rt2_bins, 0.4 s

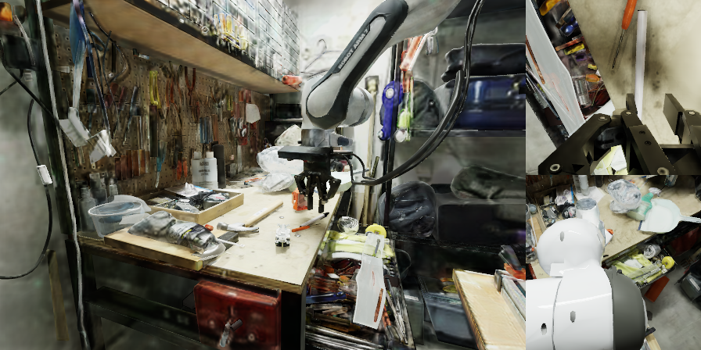R 495 -195 36, 0 1 -100, 97 -26 0, 33. Camera 297 484 252, 47 -87 -17, -88 -47 -1

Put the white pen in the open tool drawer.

0 128 128 120 128 128 128 160
